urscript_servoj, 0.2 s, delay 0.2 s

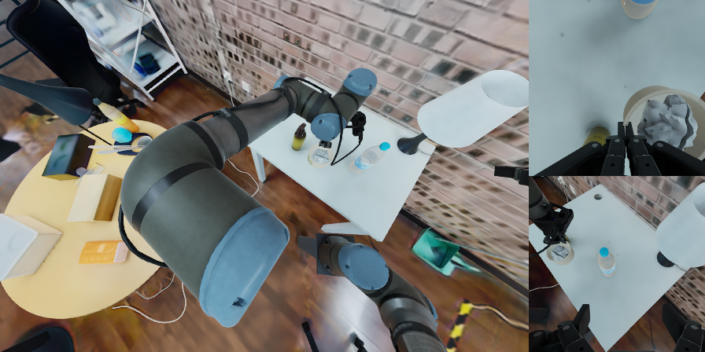R joints -127 -59 -107 -87 113 -48, 245 -499 432, 48 12 -87, 25 -97 0, 87. L joints -124 -115 -88 -68 91 59, 455 -192 145, 0 0 -100, -100 5 0, 4. Camera 81 4 761, 32 7 -95, 8 -100 -5
servoj([-2.2192, -1.0219, -1.8622, -1.5160, 1.9669, -0.8453]) # right
rq_move(2) # right
servoj([-2.1704, -1.9987, -1.5300, -1.1843, 1.5946, 1.0240]) # left
rq_move(244) # left

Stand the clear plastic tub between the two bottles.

servoj([-2.1916, -2.2590, -1.2839, -1.1710, 1.5946, 0.9940]) # left
rq_move(255) # left
